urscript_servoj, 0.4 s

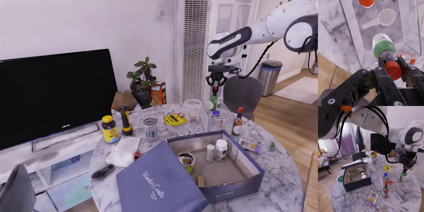R joints -25 49 -3 -64 3 114 32, 684 -347 217, -1 -1 -100, 87 49 -1, 26. Camera 249 586 600, 65 -61 -45, -70 -71 -5
servoj([-0.4355, 0.8510, -0.0529, -1.1124, 0.0494, 1.9816, 0.5628])
rq_move(180)

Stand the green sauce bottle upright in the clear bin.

servoj([-0.4345, 0.8634, -0.0506, -1.1747, 0.0529, 2.0611, 0.5564])
rq_move(255)
